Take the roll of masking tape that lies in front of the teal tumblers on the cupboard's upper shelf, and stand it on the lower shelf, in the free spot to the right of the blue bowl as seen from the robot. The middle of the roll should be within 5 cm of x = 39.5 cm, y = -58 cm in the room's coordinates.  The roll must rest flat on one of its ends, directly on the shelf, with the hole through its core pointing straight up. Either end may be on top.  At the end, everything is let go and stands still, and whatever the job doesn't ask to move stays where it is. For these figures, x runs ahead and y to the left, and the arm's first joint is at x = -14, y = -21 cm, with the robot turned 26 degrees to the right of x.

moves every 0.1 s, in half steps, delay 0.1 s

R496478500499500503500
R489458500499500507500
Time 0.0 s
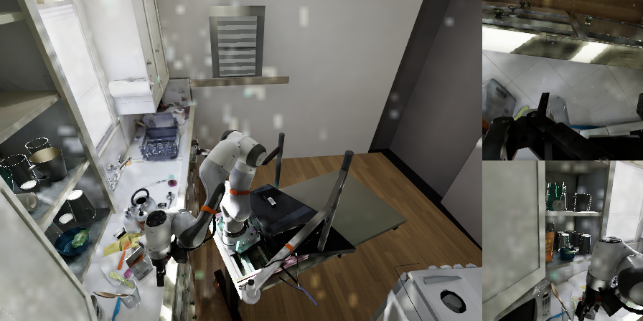C536 R418752391489599497523499403088e503644475

R478414500496500512500
R470378502495502519500
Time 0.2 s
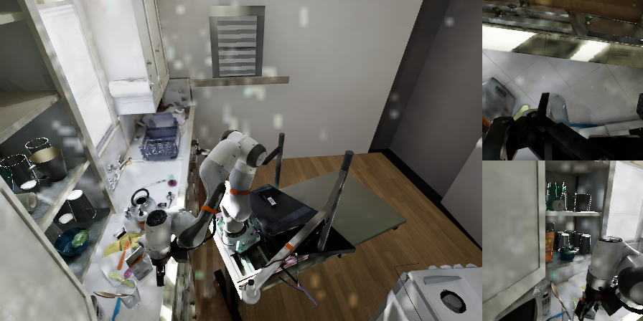C536 R418751391488599496523499403088e504644475

R462340507495502524500
R456320514496502528500
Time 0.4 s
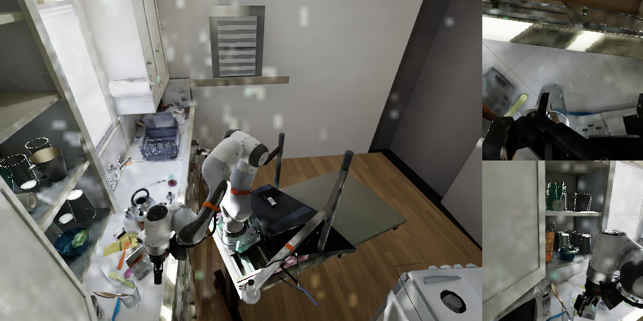C536 R416743389483598493523497403088e507645477

R450310516495504530500
R449308517497504529500
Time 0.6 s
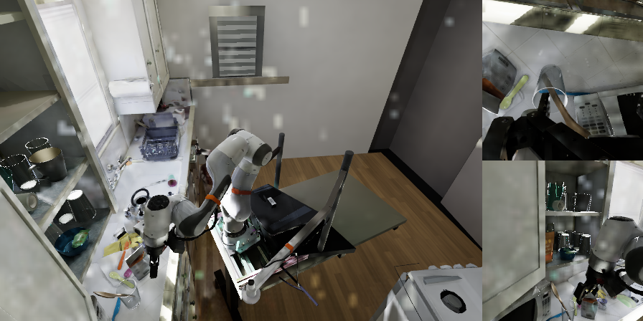C536 R413730389477597491523497403088e511646480

R446312516497504529500
R443314515497504529500
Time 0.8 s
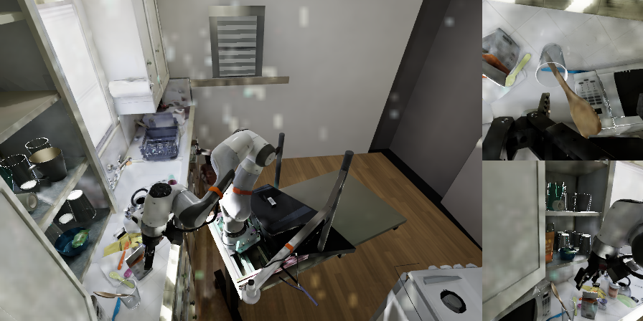C536 R409716389469594489523496403088e515647482

R438318513499504529500
R436318512499504529500
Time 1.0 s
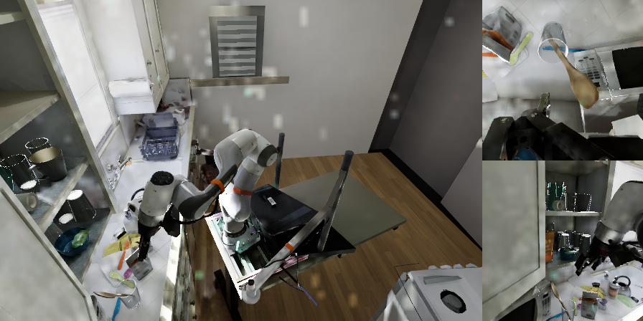C536 R406703390461591488522496403088e517648482

R430320510499504529500
R428320509499502529500
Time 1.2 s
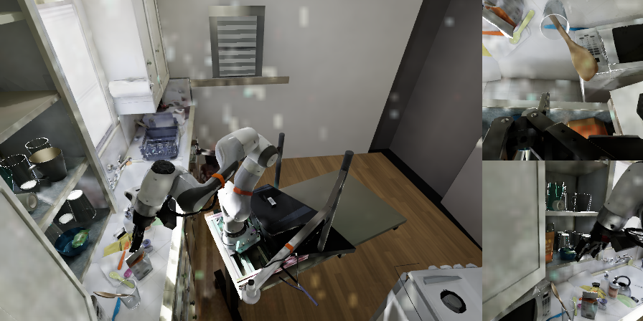C536 R401690390454588487521496402088e518648482

R422322506501502528500
R416324502501502528500
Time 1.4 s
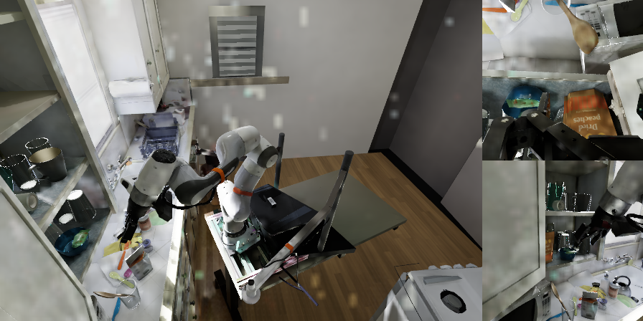C536 R397677390447583486521496402088e518648481

R406328498501502528500
R398332495500502526500
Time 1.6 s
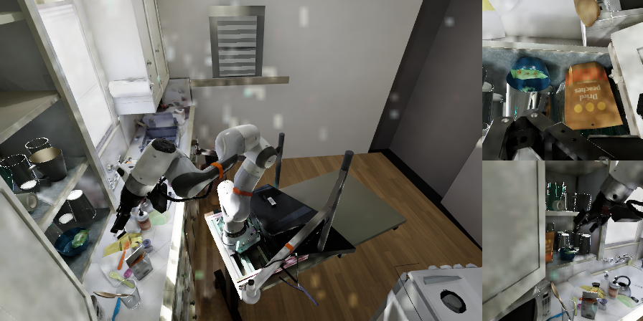C536 R392664390440579485521497402088e516647479

R384340492500502526500
R374346488501502528500
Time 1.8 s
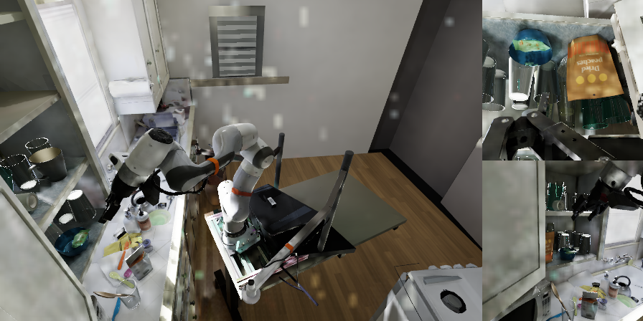C536 R386652391434574484520497402088e512646477

R368370484502502525500
R367392478500500522500
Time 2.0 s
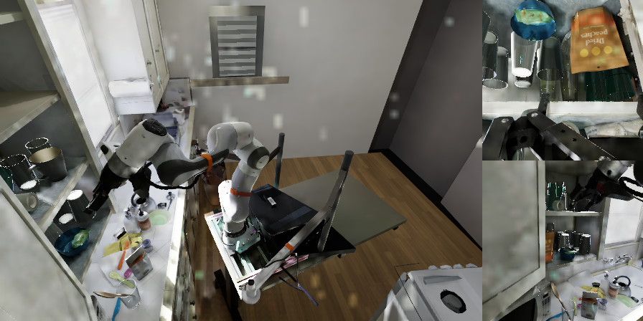C536 R378642391429569485519498402088e507645474

R381426476501500517500
R397448478501498513500
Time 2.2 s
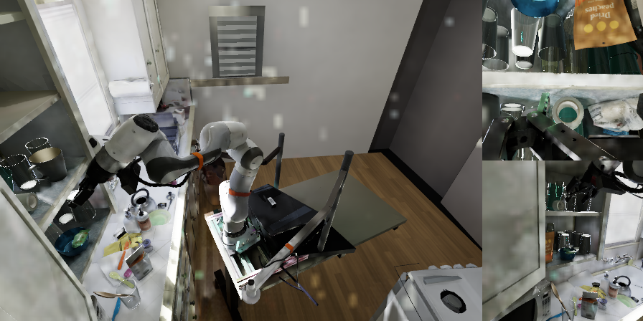C536 R369635390426565485518499402088e500644472

R425464482502498510500
R446472486501498508500
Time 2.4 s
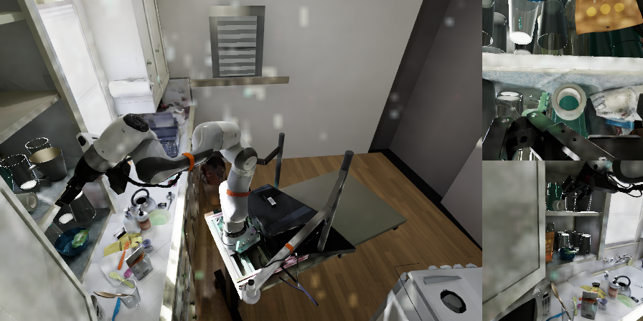C536 R363633388424564485518499402088e495644470

R468474492500498506500
R481476495
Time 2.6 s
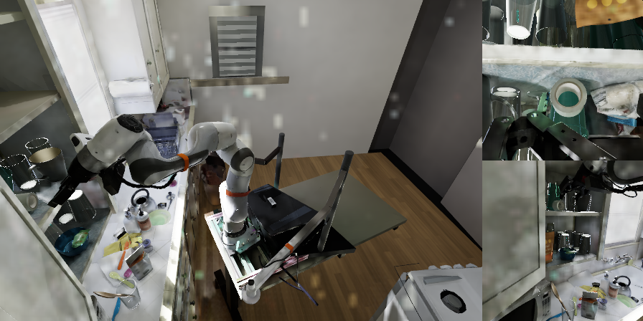C536 R359633387424563485519499402088e491644469

R488478498
R489480500
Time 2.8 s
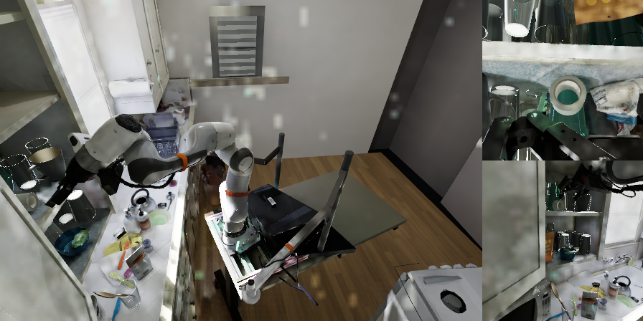C536 R359632387424563484519499402088e491644468

R489482500
R489484500
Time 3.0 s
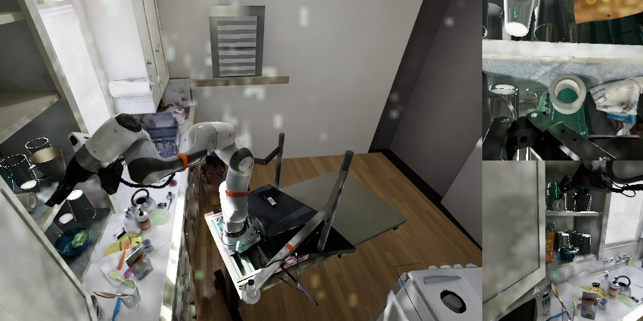C536 R359632387424563484519499402088e491644468

R489486500
R493492499
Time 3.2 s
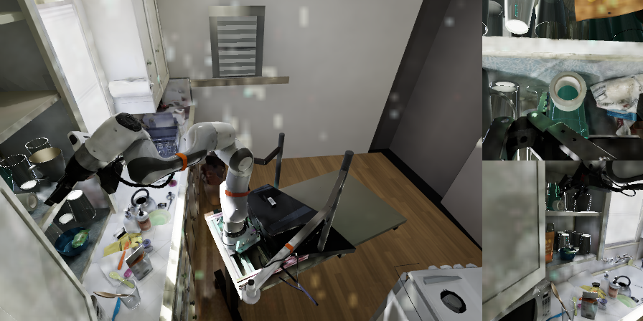C536 R358630387423562485519499402088e490644468

R495496498
hold
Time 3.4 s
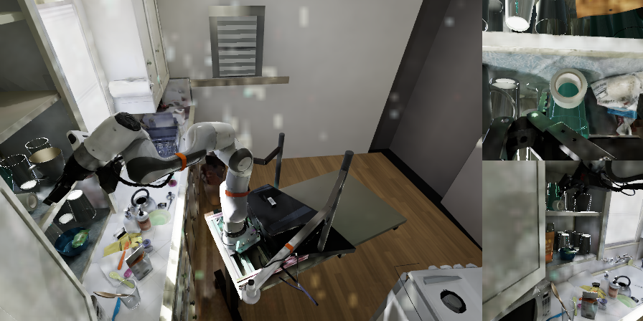C536 R357630387423562485519500402088e490644468

hold
hold
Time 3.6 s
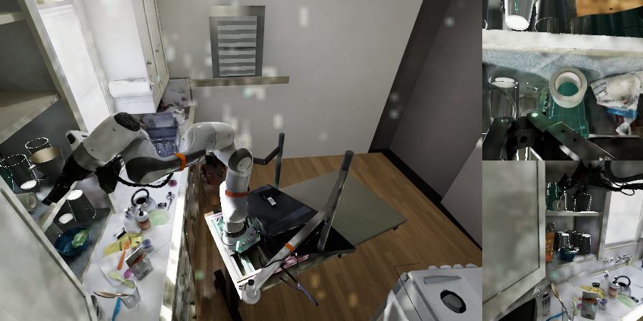C536 R357630387423561485519500402088e489644468

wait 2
R488510507502498499500
R475520513501496497500
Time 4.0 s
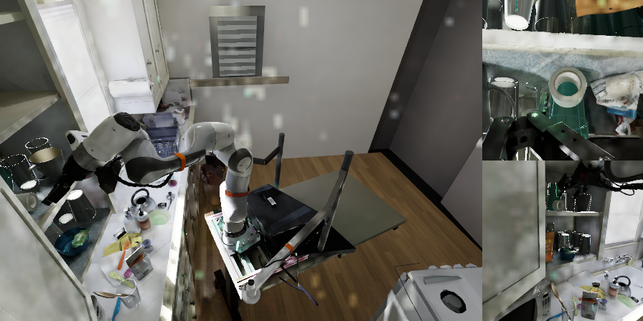C536 R357630387423561485519500402088e489644468

R451536518500494496500
R433548522500492494500
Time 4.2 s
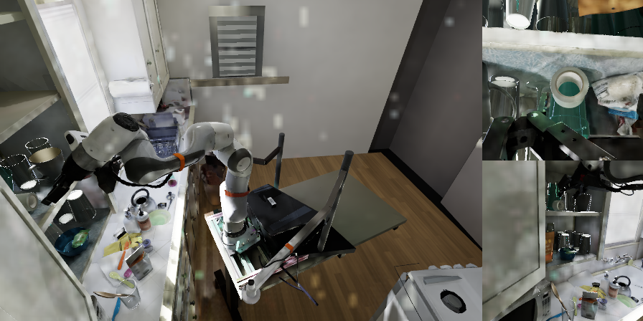C536 R355630388423561485520501402088e488644467

R420552512498492494500
R414550501498494494500
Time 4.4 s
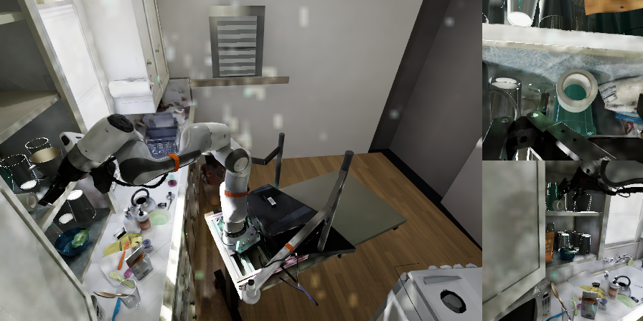C536 R350633389423562484521502402088e486644467

R422542489496496495500
R429530480497496497500
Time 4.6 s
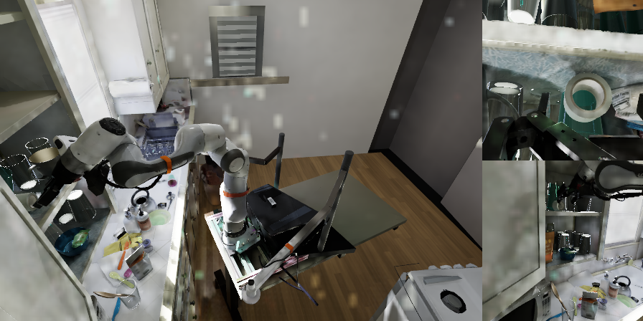C536 R343637390424563484522502403088e482644467

R444516480
R454508484
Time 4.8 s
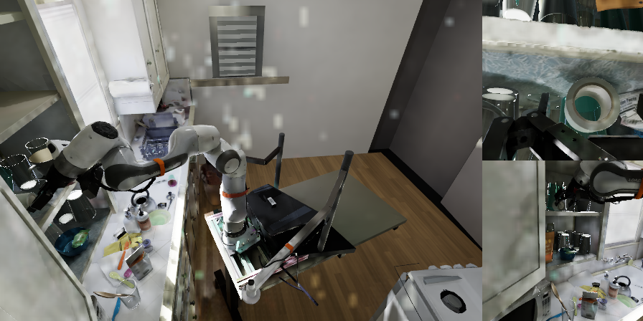C536 R338640389425563483523501403088e477645466

R469504487
R478500490
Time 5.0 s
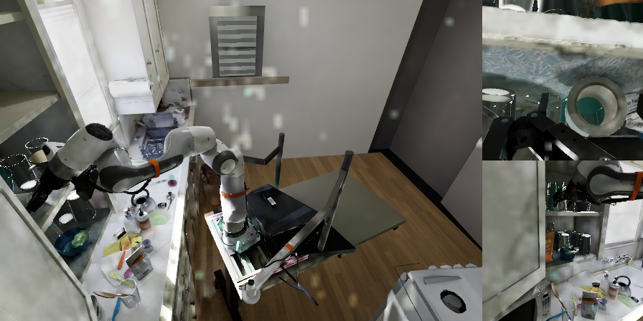C536 R335641388425563482523501403088e474646465

R489500489
R496498491
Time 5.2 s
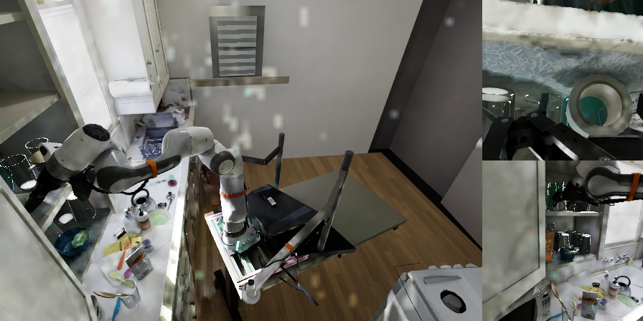C536 R333641388425563482523500403088e472646464

R501498491
R502500490
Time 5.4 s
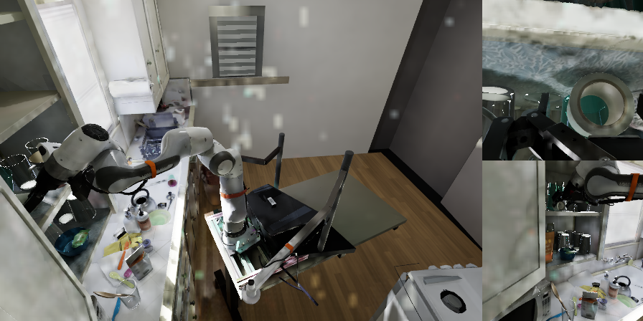C536 R332641388425563482523500403088e472646464

R503500492
R503502492
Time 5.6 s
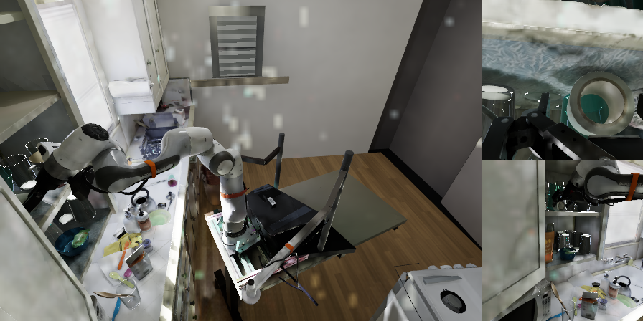C536 R332641388424563482523500403088e472646464

R503502492
R501502493
hold
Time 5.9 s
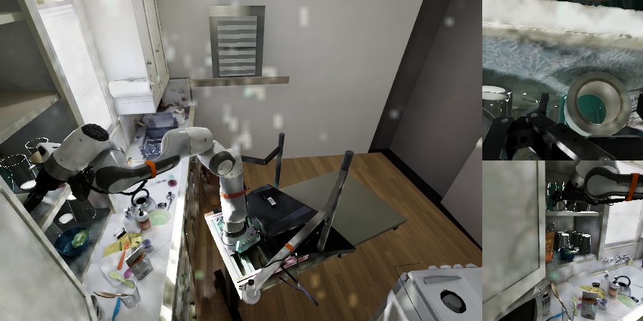C536 R333641387425563482524500403088e472647464

hold
hold
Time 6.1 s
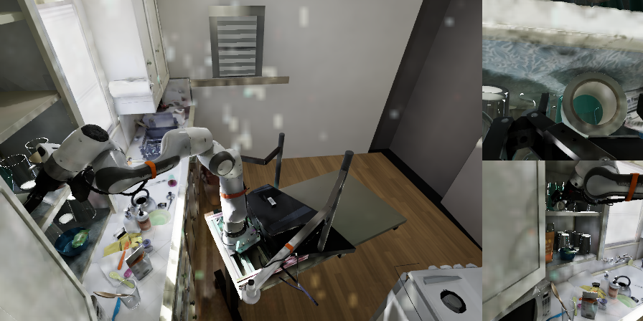C536 R333641386425563481524500403088e471647464

R500500504
R502500504
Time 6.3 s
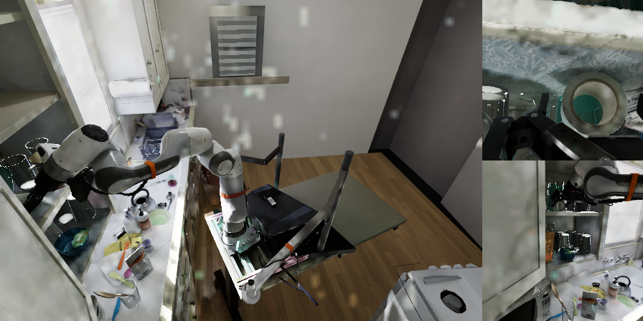C536 R332641387425563481524500403088e471647464

hold
hold
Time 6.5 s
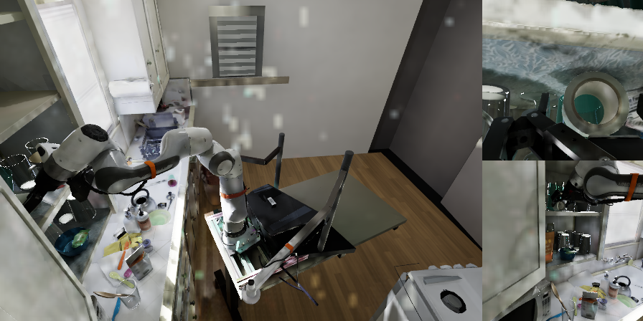C536 R332641387425563481524500403088e471647464

hold
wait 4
R503500501499502498460
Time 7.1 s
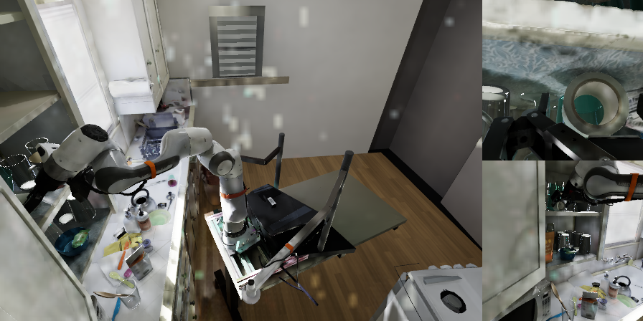C536 R332641387425563482524500403088e471647464

R501500502499502498460
R501500502500500500460
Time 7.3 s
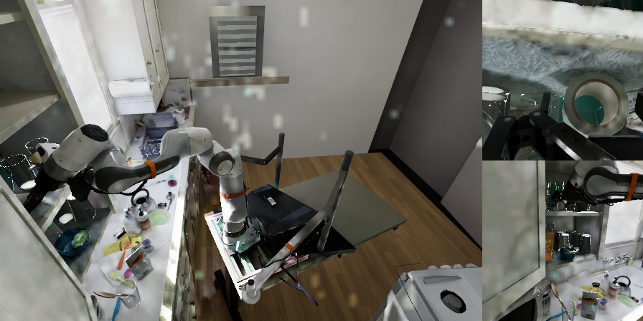C536 R333641387425563482524500403080e471647464

R500500500500500500460
R500500500500500500460
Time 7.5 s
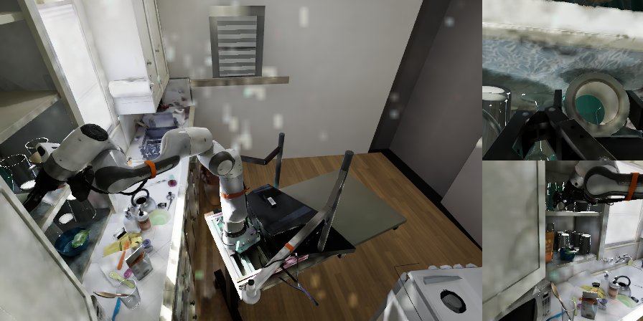C536 R333641387425564482524500403062e471647464

R500500500500500500460
R500500500500500500460
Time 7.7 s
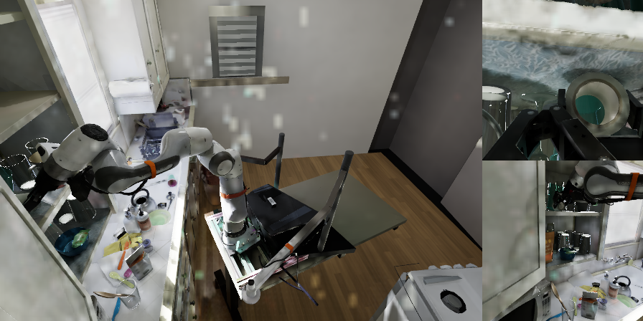C536 R333641387425564482524500403058e471647464

R500500500500500500460
hold
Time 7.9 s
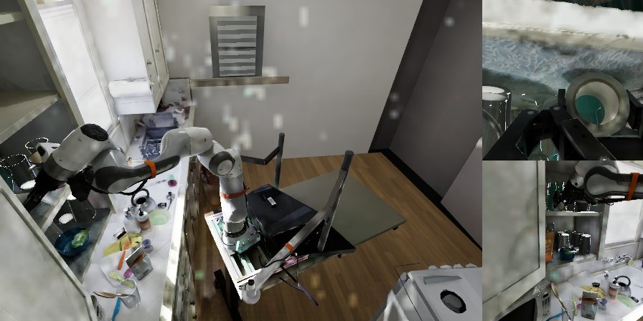C536 R333641387425564482524500403058e471647464

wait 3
R510492502
R521484504
R550474511
R579466519
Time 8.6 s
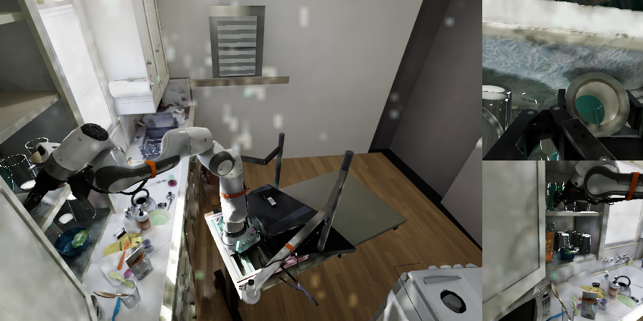C536 R333640387425563482524501403058e472646464

R623472531
R660484541502496499490
